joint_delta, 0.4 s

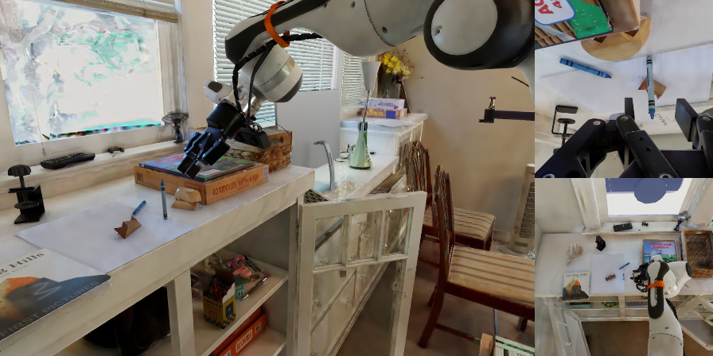R joints 1 20 -13 -91 53 110 -102, 708 50 101, 23 67 -70, -95 32 0, 44. Camera 146 558 303, 54 -79 -29, -82 -57 0

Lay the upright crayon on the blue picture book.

R519505519478508546503501
